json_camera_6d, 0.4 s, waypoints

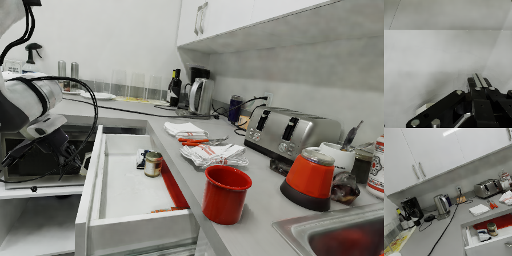R -364 146 653, 41 80 44, -36 -29 88, 0. Camera 250, 16 -96 -24
{"arm": {"position": [-0.364, 0.146, 0.653], "rotation": [-0.836, 0.522, -0.169, -0.363, -0.294, 0.884], "gripper": 0.000}}

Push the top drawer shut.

{"arm": {"position": [-0.288, 0.143, 0.680], "rotation": [-0.838, 0.517, -0.173, -0.362, -0.289, 0.886], "gripper": 0.000}}
